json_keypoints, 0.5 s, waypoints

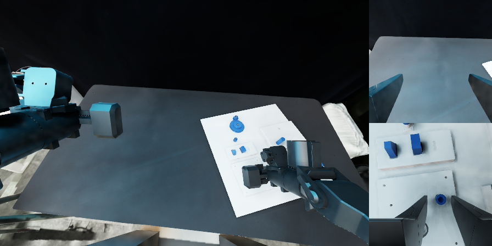R 307 -231 35, 45 7 -89, 15 -99 0, 30. L 352 243 282, 77 -2 -64, -2 -100 0, 85. Camera 159 27 541, 54 3 -84, 4 -100 0
{"right": {"points": [252.6, -239.5, 141.7, 303.0, -206.0, 35.0, 310.7, -255.6, 34.9]}, "left": {"points": [259.8, 246.0, 358.7, 351.1, 190.8, 282.7, 353.7, 296.1, 282.3]}}

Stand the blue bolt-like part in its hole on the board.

{"right": {"points": [292.1, -275.9, 186.9, 343.0, -242.3, 80.5, 350.3, -292.5, 80.3]}, "left": {"points": [259.7, 246.0, 358.7, 351.1, 190.9, 282.7, 353.5, 296.3, 282.2]}}
